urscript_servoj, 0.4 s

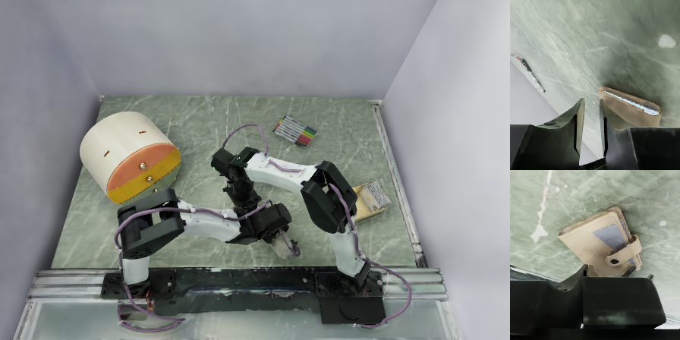R joints 52 120 91 -61 -6 20, 201 -2 42, -7 7 -100, 51 -85 -9, 0. L joints -72 107 58 -6 -17 70, 210 -75 34, 44 -44 -78, -54 56 -63, 19. Camera -180 10 948, 52 -4 -85, -1 -100 4
servoj([0.9016, 2.0878, 1.5868, -1.0639, -0.0972, 0.3552]) # right
rq_move(255) # right
servoj([-1.2623, 1.8732, 1.0168, -0.0985, -0.2969, 1.2191]) # left
rq_move(201) # left

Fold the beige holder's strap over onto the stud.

servoj([0.8831, 2.0957, 1.5460, -1.0454, -0.0068, 0.3601]) # right
servoj([-1.2635, 1.8811, 1.0105, -0.1264, -0.2810, 1.2141]) # left
rq_move(198) # left
